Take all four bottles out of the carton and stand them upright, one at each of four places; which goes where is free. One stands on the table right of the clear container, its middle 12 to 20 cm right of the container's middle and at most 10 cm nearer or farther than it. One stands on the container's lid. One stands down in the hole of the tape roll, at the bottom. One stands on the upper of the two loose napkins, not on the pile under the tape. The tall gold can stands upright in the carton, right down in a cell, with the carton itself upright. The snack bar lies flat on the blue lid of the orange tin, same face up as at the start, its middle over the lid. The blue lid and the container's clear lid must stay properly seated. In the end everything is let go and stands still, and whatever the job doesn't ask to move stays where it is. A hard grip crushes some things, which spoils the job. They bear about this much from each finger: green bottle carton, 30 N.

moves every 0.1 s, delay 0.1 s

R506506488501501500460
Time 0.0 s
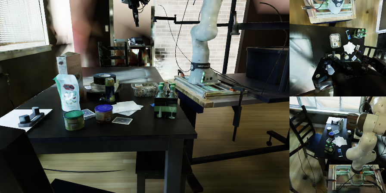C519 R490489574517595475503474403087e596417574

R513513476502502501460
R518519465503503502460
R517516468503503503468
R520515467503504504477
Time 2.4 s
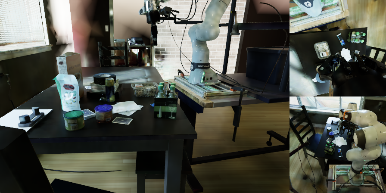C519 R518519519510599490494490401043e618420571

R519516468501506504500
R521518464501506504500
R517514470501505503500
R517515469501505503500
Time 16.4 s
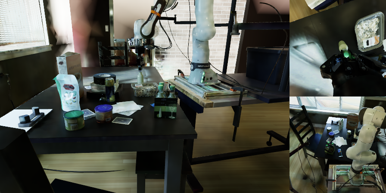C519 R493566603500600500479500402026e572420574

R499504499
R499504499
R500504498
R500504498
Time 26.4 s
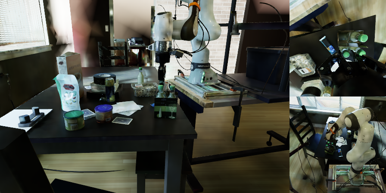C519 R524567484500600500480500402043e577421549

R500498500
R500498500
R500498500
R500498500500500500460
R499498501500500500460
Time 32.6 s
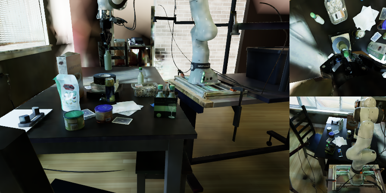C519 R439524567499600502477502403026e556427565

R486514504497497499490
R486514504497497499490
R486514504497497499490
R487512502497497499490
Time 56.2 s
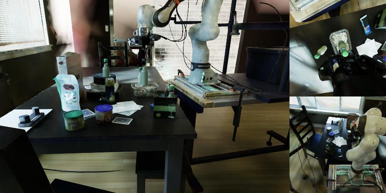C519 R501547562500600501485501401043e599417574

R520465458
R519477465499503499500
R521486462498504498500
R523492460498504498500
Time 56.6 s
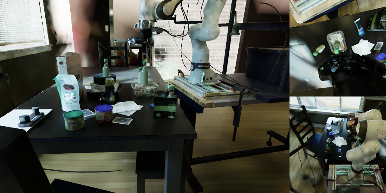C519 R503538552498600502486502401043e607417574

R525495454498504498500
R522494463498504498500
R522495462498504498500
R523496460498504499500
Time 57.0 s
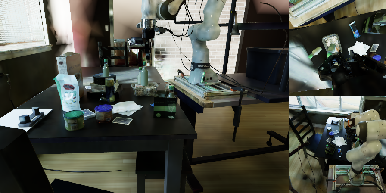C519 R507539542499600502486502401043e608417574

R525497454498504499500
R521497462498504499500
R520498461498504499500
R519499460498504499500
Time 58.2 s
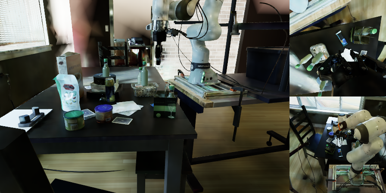C519 R521542511498600502484501401043e606417570

R515502448498504498500
R513501457498503498500
R514503456498504498500
R514503454498504498500
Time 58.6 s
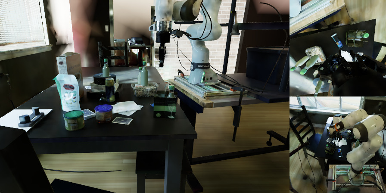C519 R525544499498600501484501401043e602417566

R516504448499504498500
R514503457499504498500
R514506456499504498500
R514508455499504498500
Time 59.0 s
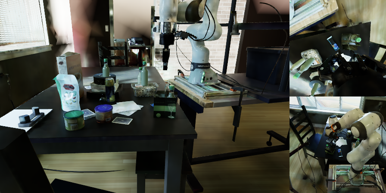C519 R528546489498600501484501401043e598417562

R514509454499504498500
R512508460499503498500
R509511467500503499500
R506512473500503499500
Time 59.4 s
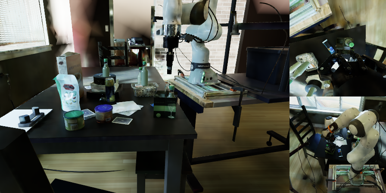C519 R532549479500600500483500401043e592417557

R505513477
R504511480
R503509482
R502506484
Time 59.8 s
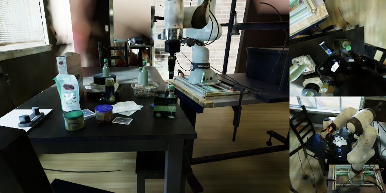C519 R534554474501600499482500402043e588418553

R502505485
R502504486
R502504487
R502503487
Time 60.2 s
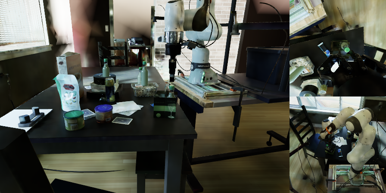C519 R535557472501600499482500402043e585419550

R501501489
R501499491
R500497492
R500496493
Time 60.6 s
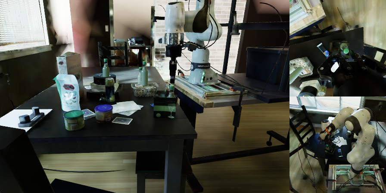C519 R535558470501600499482500402043e583419549

R500496494
R500496494
R501497495
R500498498
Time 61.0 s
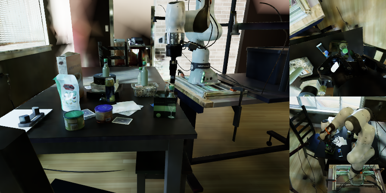C519 R535558469500600499481499402043e583419549

R500499500
R499499502
R499500503
R500500503
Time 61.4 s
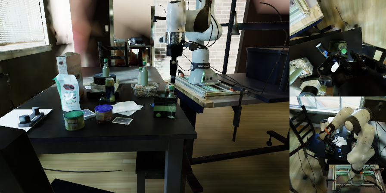C519 R535557468500600499480499402043e583420549

R500499502
hold
hold
hold
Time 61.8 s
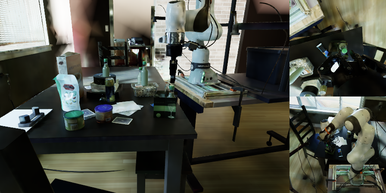C519 R535557468500600500480500402043e583420549

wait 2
R500507501
R500513501
R500517501
R499519500
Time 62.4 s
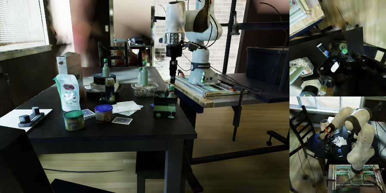C519 R535558469501600501481501402043e582420548

R499518498
R498516497
R499514496498501502500
R499513496498501502500
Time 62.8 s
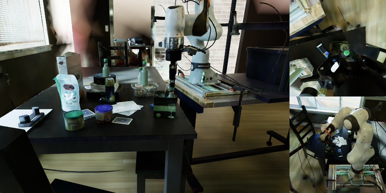C519 R535563470501600502481503402043e579421546

R499513496497501502500
R499510496497501501500
R499507497497501501500
R499504497
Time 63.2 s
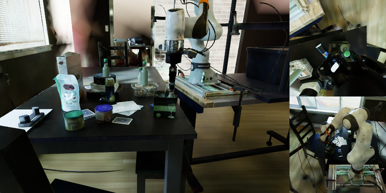C519 R535566470501600502481503402043e577422545

R499502497497501501500
R499502497497501501500
R499502497497501501500
R500502498
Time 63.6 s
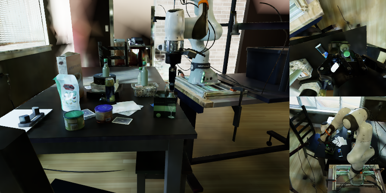C519 R535566469501600501481502402043e577422544

R501502500
R501502501
R501501502
hold
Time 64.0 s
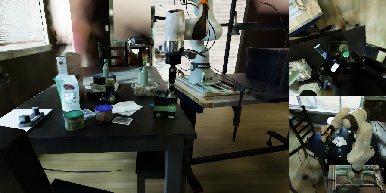C519 R535566469500600500480500402043e577422544

hold
hold
hold
R500499500500500500460
R500499500500500500460
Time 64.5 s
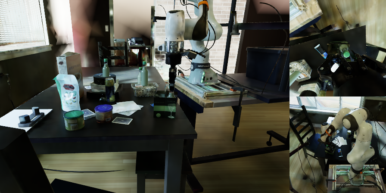C519 R535567469500600500480500402042e577422544

R500498500500500500460
R500498500500500500469
R500498500500500500473
R500498500500500500473
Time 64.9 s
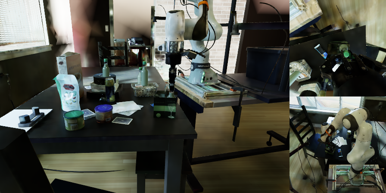C519 R535567469500600500480500402026e577422544

R501483501500500500473
R501468501
R501453501
R502443502
R503438502501497500490
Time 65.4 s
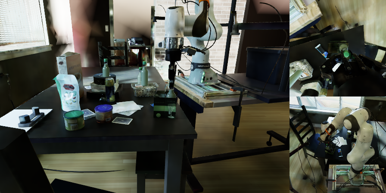C519 R534561469500600499477499403026e581420547

R503437502501497500490
R504438501501496500490
R504438501501496499490
R505432500501496499490
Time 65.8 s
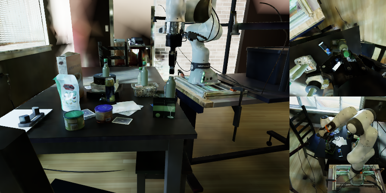C519 R534545469499600500477499403026e591418555

R504425500501497498490
R501419500500497498490
R498415502500497498490
R490415505500497498490
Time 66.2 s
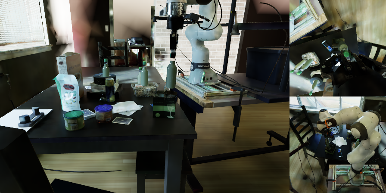C519 R534525469498600500477500403026e599417561

R484417508500497498490
R469430514500497498490
R456442518500496497490
R451468520500496497490
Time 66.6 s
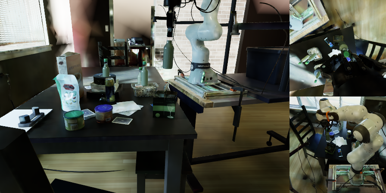C519 R528503472497600499477499403026e603417565

R449488520501496497490
R451504517502496498490
R464507510503496498490
R465512508503496499490
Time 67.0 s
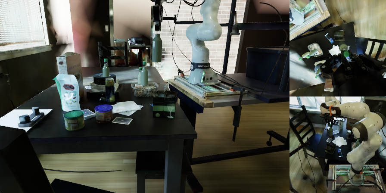C519 R515499479499600498477498403026e600416565

R462515508502496500490
R457519510501496501490
R463515508501496501490
R462518508501496501490
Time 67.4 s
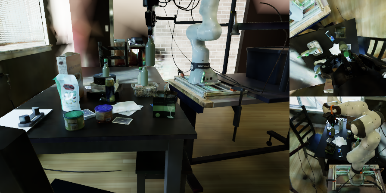C519 R507504482501600499477499403026e595416562

R461521508501496501490
R458524509501496501490
R464519507502496501490
R464523508502496501490
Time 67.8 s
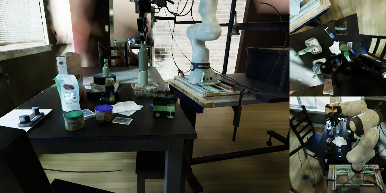C519 R498511486501600499477499403026e590417560

R464525507502496501490
R461529508501496501490
R467523507501496501490
R467527507501496501490
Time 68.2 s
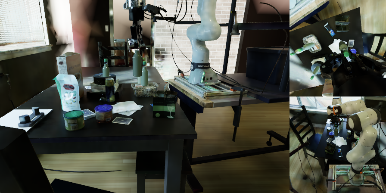C519 R491519489501600499477499403026e583418558

R467530506501496501490
R466534507502496501490
R471528505502496501490
R473531505502496501490
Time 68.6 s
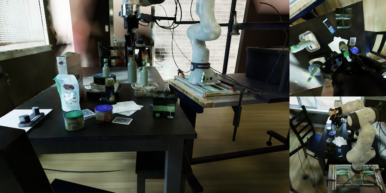C519 R484528492501600499477499403026e577419555

R473534504501496501490
R473539504501496501490
R477532504501496501490
R479536504502496501490
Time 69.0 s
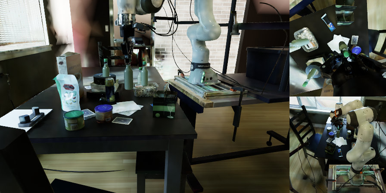C519 R479538493501600499476499403026e570422553

R481538503502496501490
R482541502502495502490
R484535502501495501490
R487533501501496501490
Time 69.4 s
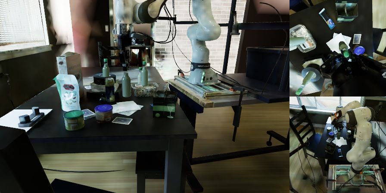C519 R476549494501600499476499403026e564425550

R489528501501496501490
R490525501501496501490
R492522501502496501490
R492519501502495502490
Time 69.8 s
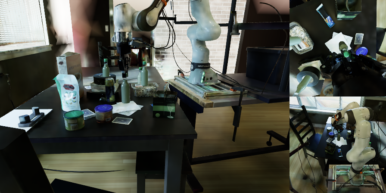C519 R475557494501600499476499403026e559427548

R492516501502496502490
R493513501501496502490
R494512501501496501490
R494512502502496501490
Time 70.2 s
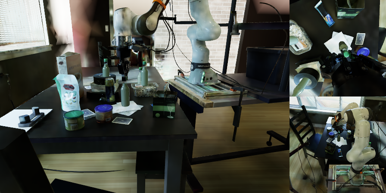C519 R474562494501600499477499403026e557429547

R494512502502496501490
R494510502502496501490
R494507501501496501490
R494505501501496502490
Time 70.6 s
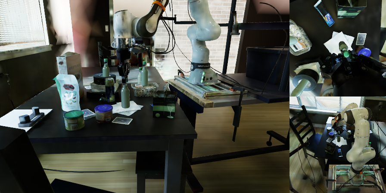C519 R474564495501600499477499403026e555430546

R494503500501496502490
R494502501501496501490
R495503501502496501490
R496502501502497501490
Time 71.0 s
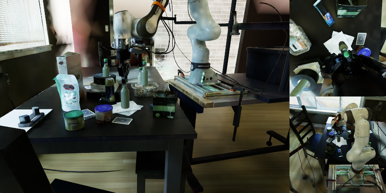C519 R474564495501600499478499402026e555430546

R496502500
R497502499
R497502499
R497502500
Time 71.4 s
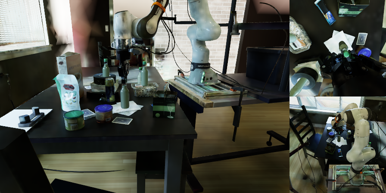C519 R473565495500600500480500402026e555430546

R498502500
hold
hold
hold
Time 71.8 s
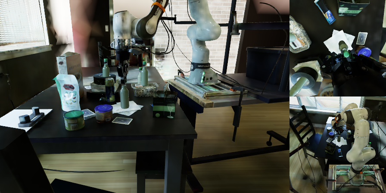C519 R473565495500600500480500402026e555431546

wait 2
R502501500
R502501500
R502501500
R502501500500500499540
R502501501500500499540
R502501501500500499540
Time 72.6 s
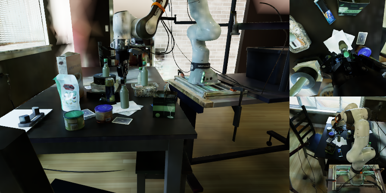C519 R473565495500600500480500402030e555431546

R501499500500500500540
R498473502499500500535
R496450504499500501527
R489448517499501500518
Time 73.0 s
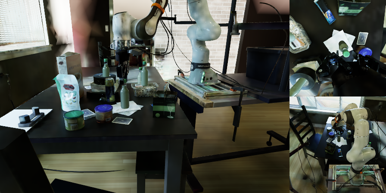C519 R471563494500600501480500402068e555430546

R485453529499501500510
R482465538
R480481541
R479491539499502498500
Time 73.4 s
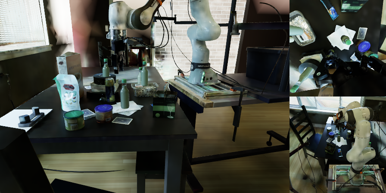C519 R465553502498600501480501402078e557428549

R479497537498502497500
R486498523498502497500
R484503522498501497500
R482507522498501498500
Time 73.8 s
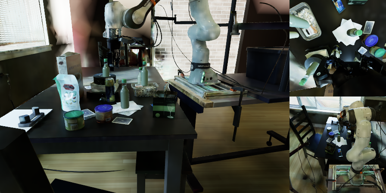C519 R458552514498600502479502402078e556428552

R480509525498501498500
R483508521497502498500
R486512515497502498500
R489514509497501498500
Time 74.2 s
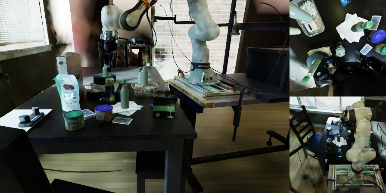C519 R452555523499600503478503402078e552431553

R491515505497501499500
R492513503497501499500
R492511502496501500500
R492508501496501500500
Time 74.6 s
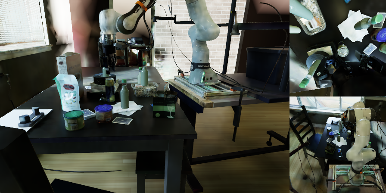C519 R450559526500600503478503403078e548433553

R493507501496501501500
R493506501496501501500
R494506500496501501500
R494506500496501501500
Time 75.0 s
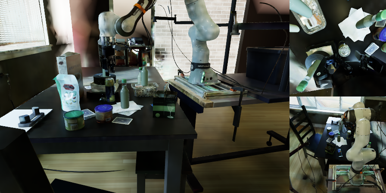C519 R449562528501600503478503403078e546434553

R495504498497501501500
R496502497497501501500
R497500496497501501500
R497498496497501501500
